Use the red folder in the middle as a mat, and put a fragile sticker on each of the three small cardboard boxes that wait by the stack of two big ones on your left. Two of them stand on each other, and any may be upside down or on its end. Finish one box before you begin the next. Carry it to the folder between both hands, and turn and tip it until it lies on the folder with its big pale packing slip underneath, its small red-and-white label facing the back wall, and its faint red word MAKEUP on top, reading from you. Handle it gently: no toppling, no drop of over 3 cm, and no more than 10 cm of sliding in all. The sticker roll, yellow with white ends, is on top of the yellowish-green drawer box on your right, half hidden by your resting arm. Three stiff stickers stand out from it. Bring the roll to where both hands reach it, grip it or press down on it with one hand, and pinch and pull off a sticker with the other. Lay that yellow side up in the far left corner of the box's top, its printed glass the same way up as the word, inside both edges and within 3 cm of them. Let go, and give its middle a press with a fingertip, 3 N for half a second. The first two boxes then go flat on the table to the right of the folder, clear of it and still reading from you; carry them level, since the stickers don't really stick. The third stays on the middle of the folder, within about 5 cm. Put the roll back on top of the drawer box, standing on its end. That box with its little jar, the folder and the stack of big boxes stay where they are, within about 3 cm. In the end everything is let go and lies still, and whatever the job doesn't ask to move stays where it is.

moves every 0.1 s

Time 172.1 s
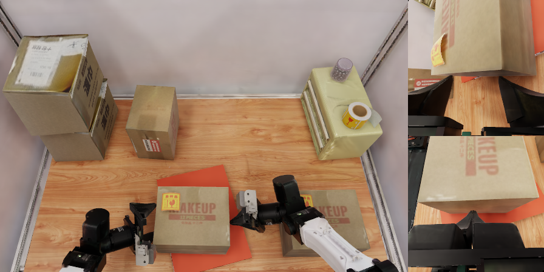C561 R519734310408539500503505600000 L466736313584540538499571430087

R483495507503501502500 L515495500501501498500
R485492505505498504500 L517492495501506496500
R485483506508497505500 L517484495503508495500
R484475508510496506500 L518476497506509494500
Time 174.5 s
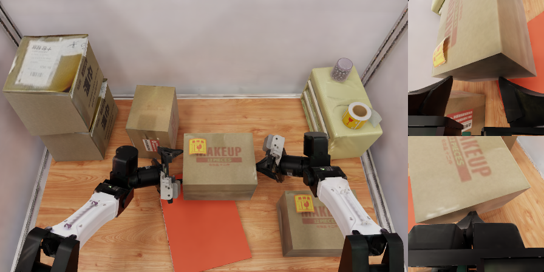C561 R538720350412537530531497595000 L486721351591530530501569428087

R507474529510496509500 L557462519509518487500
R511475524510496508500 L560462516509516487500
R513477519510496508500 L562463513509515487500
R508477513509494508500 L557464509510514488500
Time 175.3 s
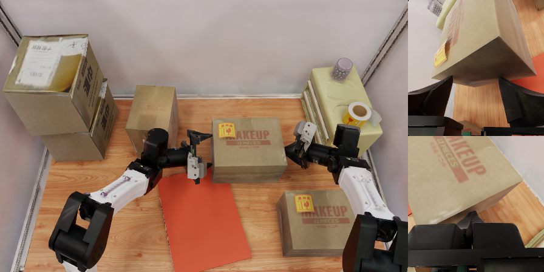C561 R560720363418534546546491588000 L508721363595521522501569427087

R509482496505494509500 L559465496510509489500
R501482495505492509500 L552465497510509489500
R507483495504493509500 L557465495510509489500
R508483495505494509500 L559465494510509489500
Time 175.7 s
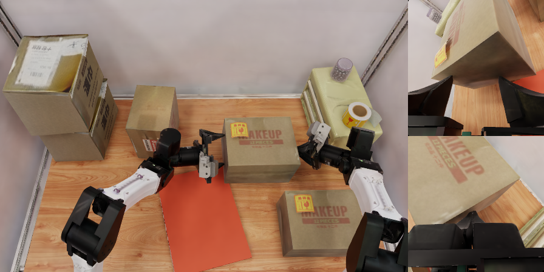C561 R570721364421534552552490585000 L517722364597518519501568427087

R514482496506495509500 L566464494511509488500
R516482497506496510500 L568465493511509488500
R504483496505493510500 L555465492510508489500
R497483498505492509500 L548466491510507489500
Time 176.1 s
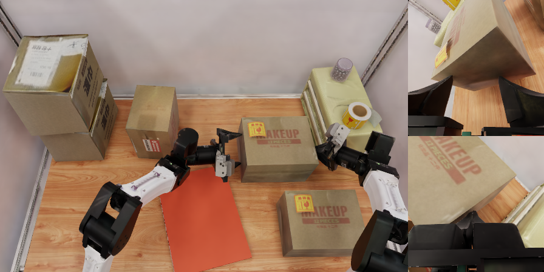C561 R582721365426533559559488580000 L529722365598514515501569427087

R492482498506490509500 L544466491510507489500
R492481499507491509500 L544466492510506489500
R490483498506491510500 L542467490510506490500
R484486496505490510500 L537469489510506491500
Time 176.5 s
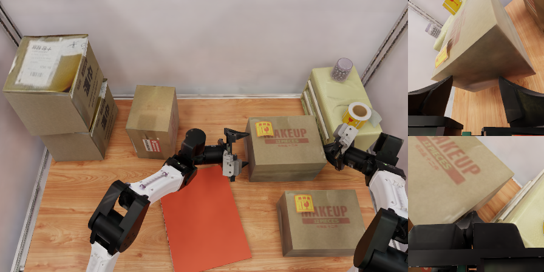C561 R588722366429532562561485578000 L536722365598511513502569427087

R479489495504489510500 L532470489510506491500
R476491494503488510500 L529472489510506492500
R475494493503488511500 L528474489510506492500
R475495492502488511500 L528473488510506492500
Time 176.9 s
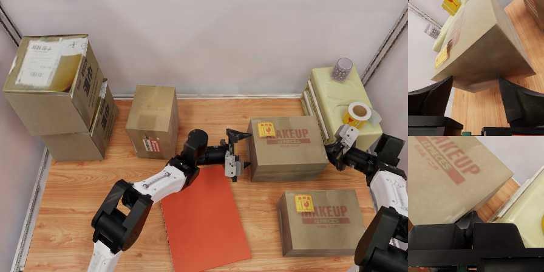C561 R590723366429532563562485577000 L537724365599511513502569428087

R475495491502489511500 L529473488510506492500
R474494491502489511500 L528472488510506492500
R473492491502489511500 L527470488510506493500
R472490492502488511500 L526468488510506492500
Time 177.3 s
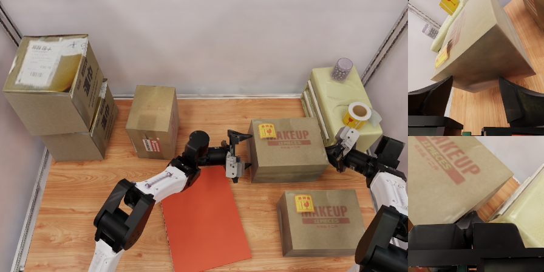C561 R590724366429531563562484577000 L538725365599511513502569427087

R471489493502488511500 L525466488510505492500
R471489492501488511500 L525467488510505492500
R471488492501488511500 L525467488510506492500
R471488492501488511500 L525467488510506492500
R471488492501488511500 L525467488510505492500
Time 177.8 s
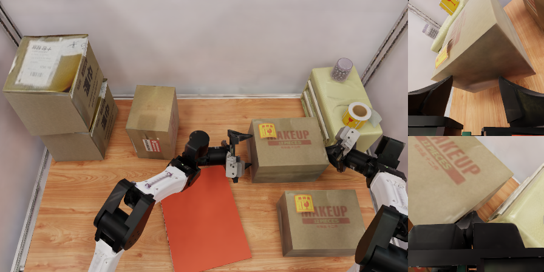C561 R591725366429531564562484577000 L538725365599511513502569427087

R471488492501488511500 L525467488510506492500
R471502494502488511500 L525479488511506491500
R472516495504488510500 L524491487513506490500
R471523494503488510500 L524505486512506490500
R470524491500488511500 L522514484510506491500
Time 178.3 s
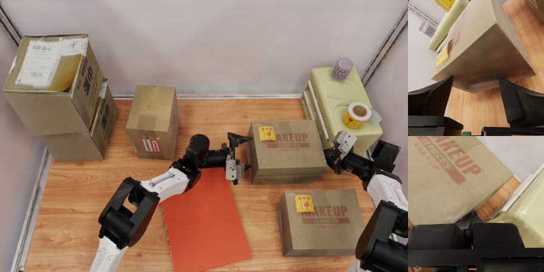C561 R591732366429531564562483577000 L539732366599510513502569428087

R469511491500488511500 L521504483510506492500
R470505492501489511500 L521496483509506493500
R471506492501490510500 L521494484508506494500
R480508493499493507500 L514499487505504496500
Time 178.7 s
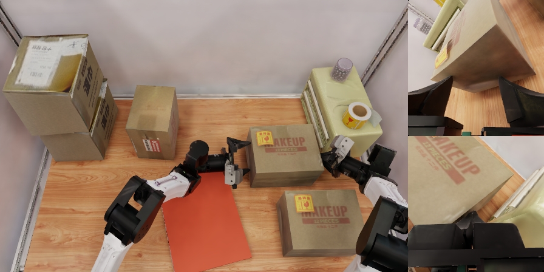C561 R591736366429530564561482577000 L539738366599508513504571429087

R490510494497496503500 L507503491502503499500
R501511494496498502500 L497503493500502500500
R513512494495500500500 L489505496499502501500
R520507494494500501514 L481503496498501500500
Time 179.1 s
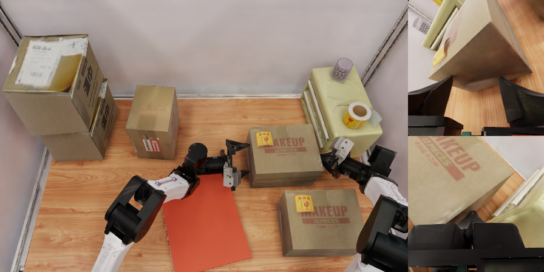C561 R591738365428531563560482578000 L537741364599508512502570429087

R525500493495501502506 L475496499498499500500
R524480492499502499508 L471482504499495497491
R520464490502503497500 L466475509498491497491
R514453488504504495505 L465470511497488496493
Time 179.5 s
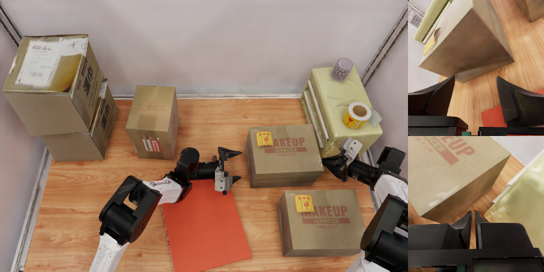C561 R597737362429534562563488577008 L530744360599511512502565424078

R509452492505503494500 L475466512500490495500
R509445492508503492510 L476462511501489494491
R508448489507504491509 L474463511501488494491
R509448486506505490506 L468467508500486494494
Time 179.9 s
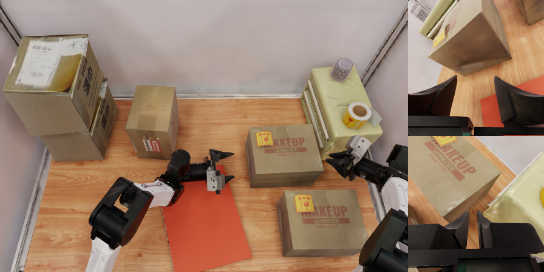C561 R597724359431533565563481576017 L524740359598509517507561421070

R508457488505504491500 L473469512501487495500
R505457487506504489509 L473468512502487494492
R502459487506504487509 L472470510501487494492
R500455486507505485507 L467472507500486494493
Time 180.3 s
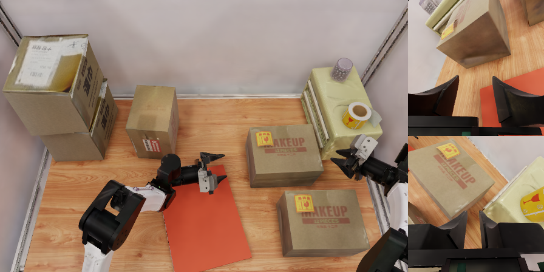C561 R597712355435533568562473573025 L517738357597508524515558420062

R500461488506504487500 L472473509501487495500
R493464491507503486509 L472471510502487494491
R486469495507502485509 L470472509501486494492
R478468498509501483506 L465475506500486494494
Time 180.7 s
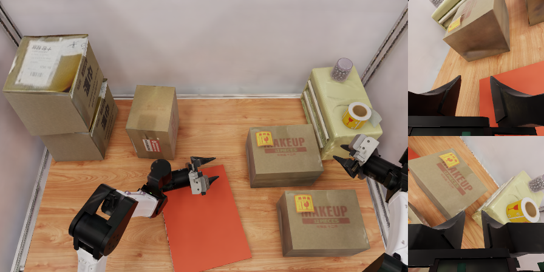C561 R593701353438534571559460570033 L509736355595507530522554419054

R484474498507501486500 L471476509501487494500
R483478505509500486509 L472475511502487494491
R482484514510500486509 L471477510502487494491
R473487521512498485507 L465479507500486494493
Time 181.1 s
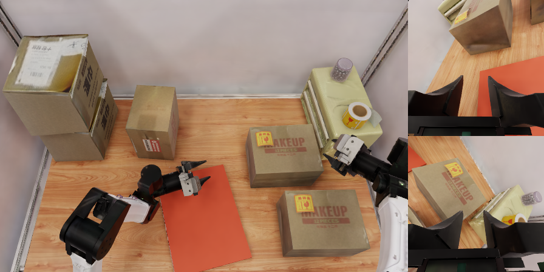C561 R584696353438536570550450570042 L502735353593506537529550419045

R478486518511499487500 L470478510502488494500
R480485519513500488509 L470477511502488494491
R481486522515500488509 L470478511502488494492
R474489525516499487506 L466481508501487494494
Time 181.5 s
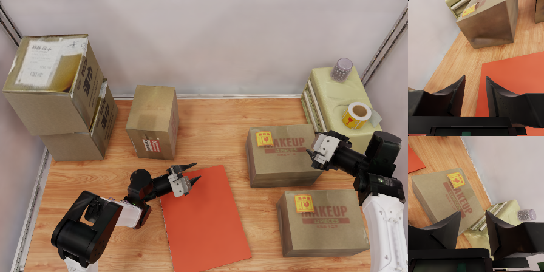C561 R573695357435535568540440570050 L495734352590505543536546419037

R478488522515499489500 L470480510502488495500
R479489524515500490509 L470479511503488494491
R480493526515501491509 L469480512502488494491
R474497529515501491506 L464482511501487494494
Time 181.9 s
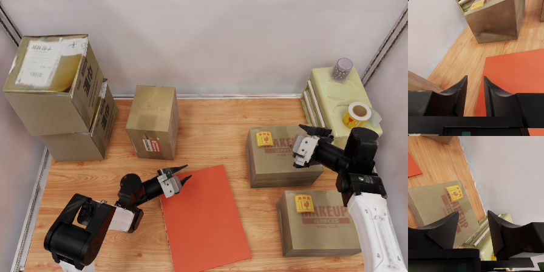C561 R562694361433533566531431565058 L487734352587504549543543420029

R478499526512501492500 L469482511502488495500
R479499526513502493509 L469481511503489495492
R479497526514503493509 L469481511503489495491
R472497527516502493507 L464483511502488495493
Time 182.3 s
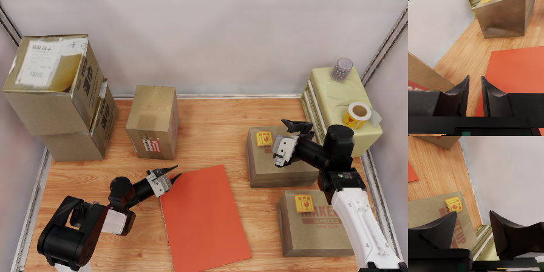C561 R551697366431531565524425562066 L479733353583503555550539423021

R477496524514503494500 L470483511502489495500
R478496524515504494509 L471482510502490495492
R478495524516506494509 L470482510502490495492
R470495525518505494506 L464483510502489495494
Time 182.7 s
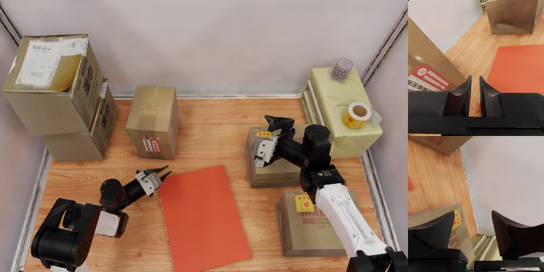C561 R542699369430529565520420557074 L473733353580502561556536425013

R476495521516505495500 L469484510503490495500
R478494521517506496509 L471484509503491495494
R479492521519507496509 L471485508502491495494
R471491521521507496507 L466486509501490495500
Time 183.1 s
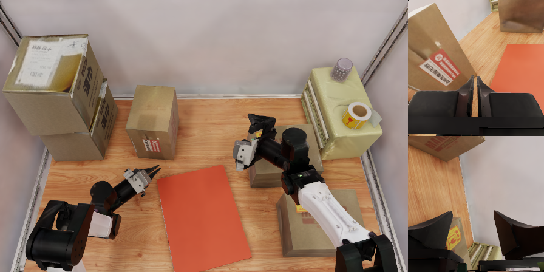C561 R528703372429526566514414549083 L463732355574501567564531430004

R476491518518507497500 L471486508502491496500
R476491516519507497500 L471485509502491496496
R478489517520508498500 L471485509502491495500
R471490517522508498500 L466485510501490495500
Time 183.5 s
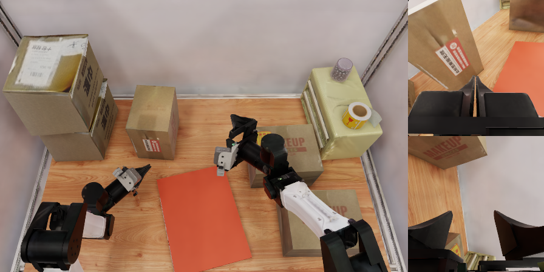C561 R517706373429521567510409540083 L456732356569500572570527434000

R476491514519507499500 L470486509502491496500
R475492513520506499500 L471487510502491495500
R477488514522506499500 L471487511501491495500
R471488514524505500500 L467488513501489494500
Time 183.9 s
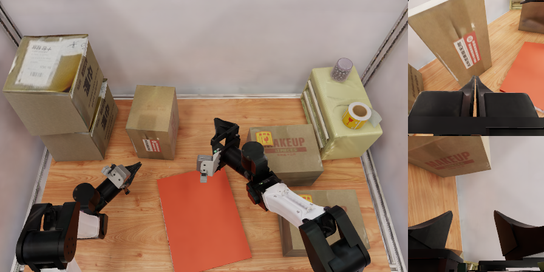C561 R505712374428517568505405530083 L448731358564499577575523438000

R476488513521505500500 L470490513500490495500
R473486514522502501500 L471490517500490495500
R474480517523500502500 L471491521500489495500
R470479520526498503500 L467491526499487494500
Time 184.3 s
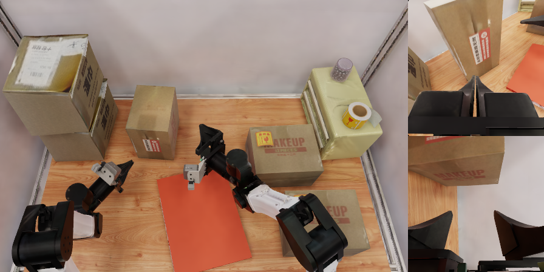C561 R495720375426513566500402520083 L442730359559498581580518442000

R475481516522499503500 L470493525499488495500
R474487515521496502500 L472498529498487494500
R474490516520494502500 L475501533496487493500
R473489518521492503500 L476501536496486493500
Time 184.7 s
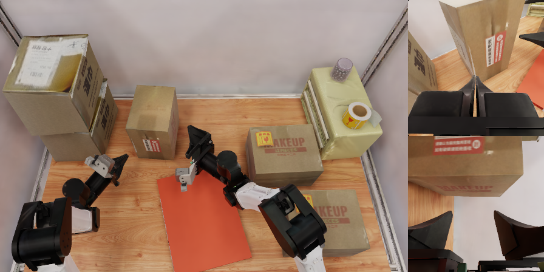C561 R486725378421508561497400508083 L437730365554497584584513447000

R477492515518493502500 L476500533497487494500
R485493513516494502500 L482498530498489495500
R492488514514496503500 L488499527499491496500
R496484516514498504500 L491498525499492497500
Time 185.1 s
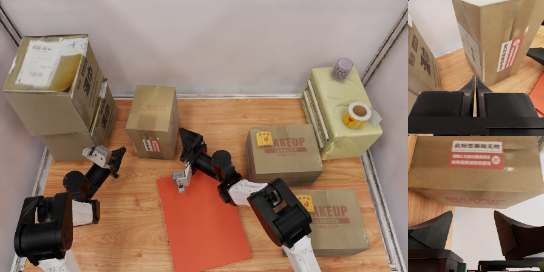C561 R480732380416506554494400501083 L435730371549497587587508452000

R499484516512499504500 L493497523500493498500
R501485516511500504500 L495497520500494498500
R504485516510501504500 L495497519501494499500
R505484516509502504500 L494497518501494499500
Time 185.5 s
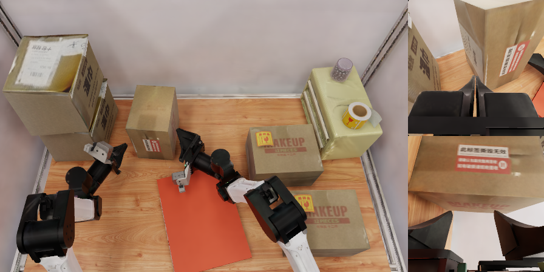C561 R478734381413504550494400498083 L436730374548496588588507452000

R505485515509502504500 L493497518501494499500
R504485515509502504500 L493496519501494499500
R505484515509502504500 L493496517501494499500
R506483514508503504500 L493497515501494499500
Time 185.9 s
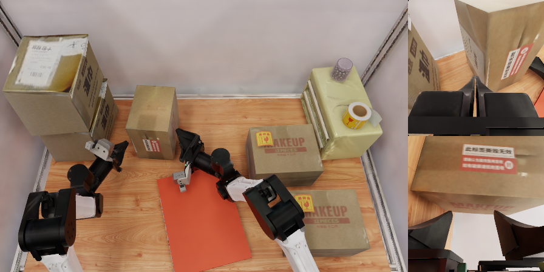C561 R478736382412504548494400497083 L436729376548496588588506453000

R507480513508504504500 L492497513501494499500
R506478512508504504500 L491497512501494499500
R506478511508504504500 L491496512501495499500
R506478512508504504500 L491496512501495500500
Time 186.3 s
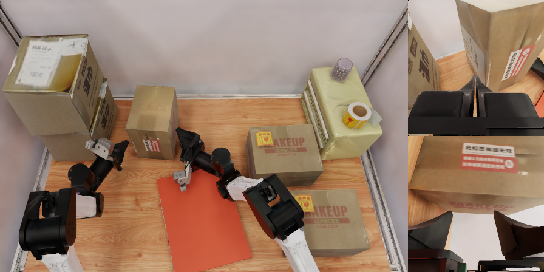C561 R478735383412502548495400495083 L436729377546496588589506454000

R506481510507504504500 L492497510501495500500
R505488508504504503500 L494499506500496500500
R504496504502503501500 L496501502
R502501502
